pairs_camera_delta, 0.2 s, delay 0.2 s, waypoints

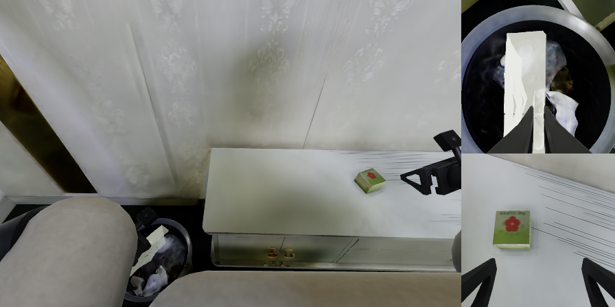R 509 55 624, -24 1 97, 94 -25 23, 79. L -258 285 700, 26 40 88, 79 44 -43, 8. Base. Camera 1044, 0 -70 -72

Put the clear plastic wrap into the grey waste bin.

R: position x=+0 y=+0 z=+0 rotation rx=+0.3 ry=+0.8 rz=-0.1 grip=+2 | L: position x=-2 y=+14 z=+12 rotation rx=-0.3 ry=-0.8 rz=-0.9 grip=-8 | base forward=+0 left=+0 turn_left=+0.0
